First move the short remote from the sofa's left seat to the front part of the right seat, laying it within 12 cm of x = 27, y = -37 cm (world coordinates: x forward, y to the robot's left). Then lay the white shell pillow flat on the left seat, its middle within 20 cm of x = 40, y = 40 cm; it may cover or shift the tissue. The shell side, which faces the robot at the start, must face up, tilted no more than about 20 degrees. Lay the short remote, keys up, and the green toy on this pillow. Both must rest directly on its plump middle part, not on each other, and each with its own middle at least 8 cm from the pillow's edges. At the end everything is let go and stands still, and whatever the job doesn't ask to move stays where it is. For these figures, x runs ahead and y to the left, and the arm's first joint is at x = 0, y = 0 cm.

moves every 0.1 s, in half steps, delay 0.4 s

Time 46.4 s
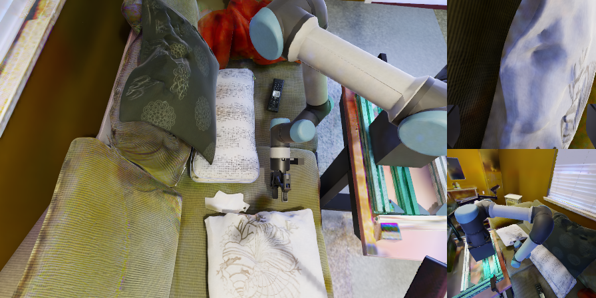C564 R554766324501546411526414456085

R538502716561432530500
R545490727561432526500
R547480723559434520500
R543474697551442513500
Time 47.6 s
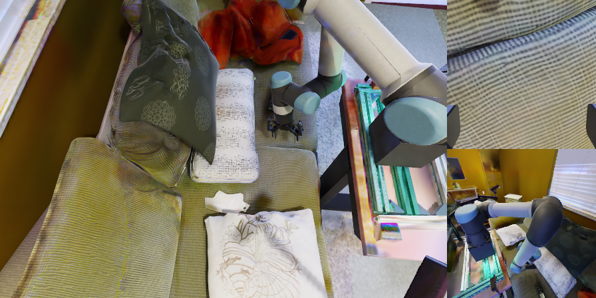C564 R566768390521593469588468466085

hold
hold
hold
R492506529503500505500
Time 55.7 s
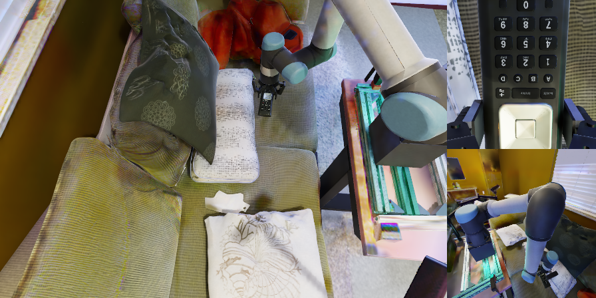C564 R546752431506600494598493484050

R520402325497490488490
R526418349498490489490
R521446402500494493490
R514468439500496496490
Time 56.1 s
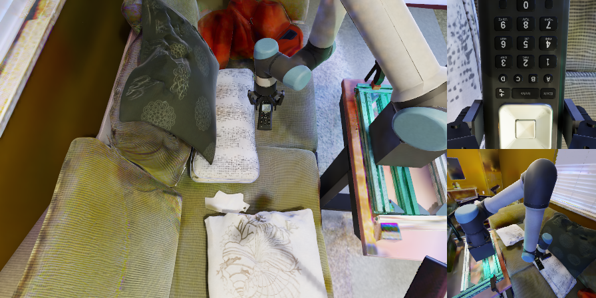C564 R542736404513599491599486490050

R508484467
R504492483
R502496492
R501498494
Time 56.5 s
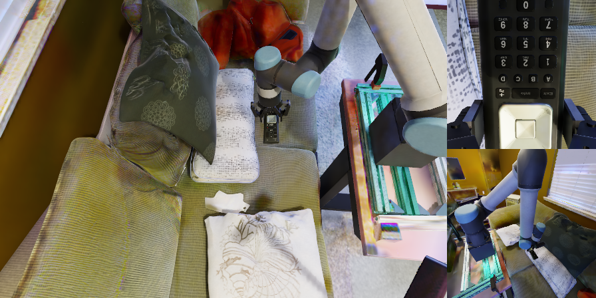C564 R544725385518598491598482494050

hold
hold
hold
hold
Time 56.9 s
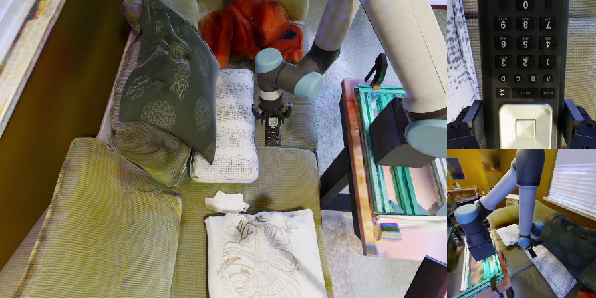C564 R545724382519598491598481494050

hold
R492504495
R474510474503500501490
R446522440
R414534393507500503490
R389548341509500504490
R374560286510500505490
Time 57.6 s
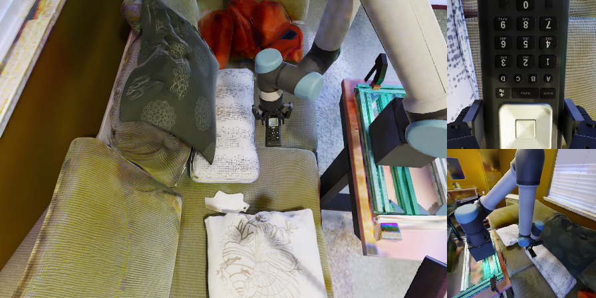C564 R545724382519598491598481494050

R399552320508500505490
R403558280508500505490
R417564243506500506490
R438554287505500504490
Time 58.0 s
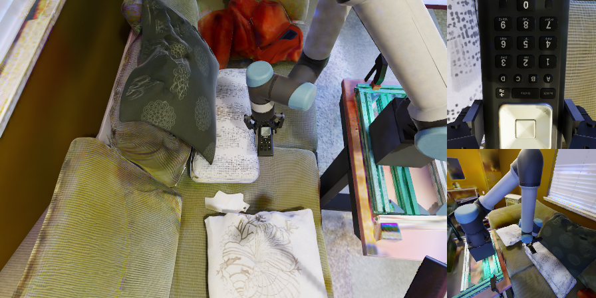C564 R536727371518598494598482494050

R452560245504500507490
R474564217504500507490
R486552270
R506558246
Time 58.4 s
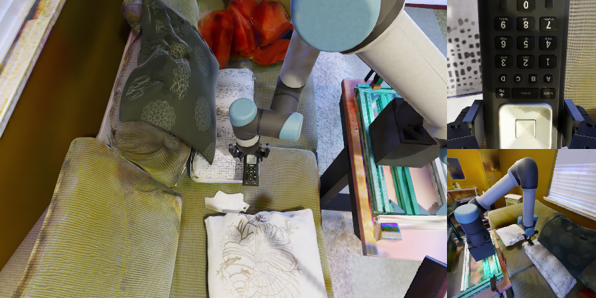C564 R524733345516599497598484493050

R526558243500500504490
R527546297
R539546299
R545540323
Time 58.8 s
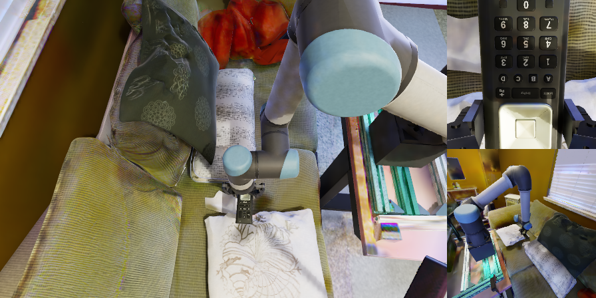C564 R519740315513599499599487493050

R542534356
R531526398
R520518438
R510510468
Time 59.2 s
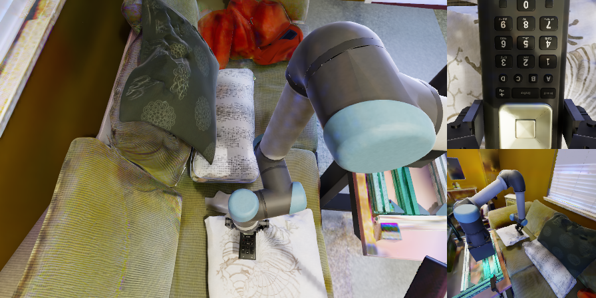C564 R522746289512599500599488493050

R507508484
R502506492
R501504497
hold
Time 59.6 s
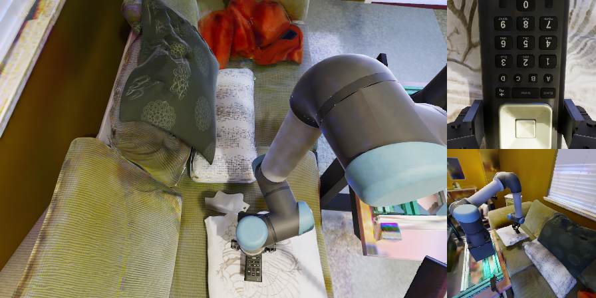C564 R526748275511599500599489493050

hold
hold
hold
hold
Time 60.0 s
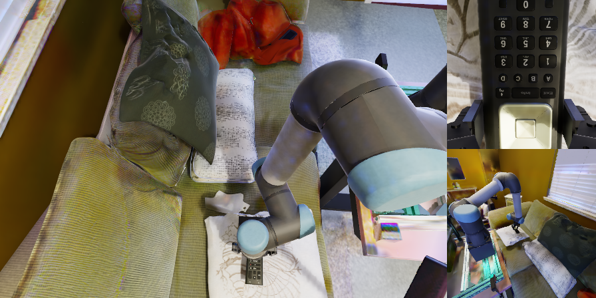C564 R526749273511599500599489493050

R496510498501500502490
R494522494
R494532490
R492538486499500503490
R490540485
R490538485
R493530488
R495524492
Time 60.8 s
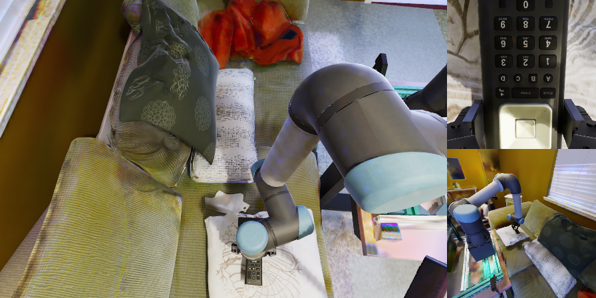C564 R526751273511599500599489493050

R499518494
R500516496
R500512496501500502516
R500508496501500502516
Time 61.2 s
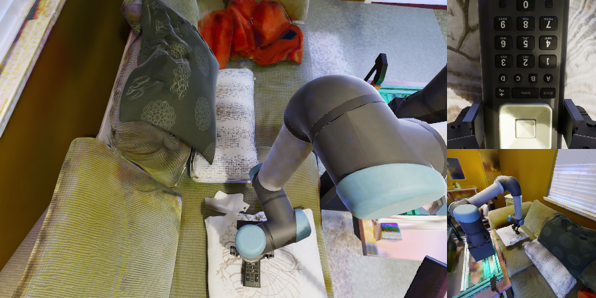C564 R525756271511599499599489493050

R500504496501500502516
R499502498501500502516
R499500498499500503514
hold
